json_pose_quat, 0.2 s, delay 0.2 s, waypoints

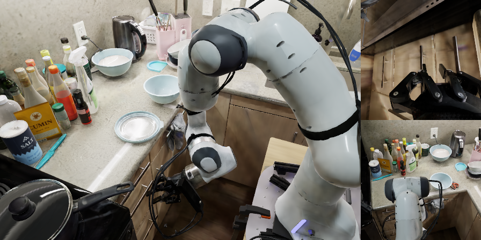R 475 69 -137, 70 51 -50, 57 1 82, 39. Camera 167 482 674, 32 -69 -65, -91 -42 0
{"arm": {"position": [0.475, 0.069, -0.137], "rotation": [0.150, 0.516, 0.694, 0.479], "gripper": 0.039}}

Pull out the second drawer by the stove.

{"arm": {"position": [0.494, 0.074, -0.175], "rotation": [0.145, 0.512, 0.697, 0.481], "gripper": 0.038}}
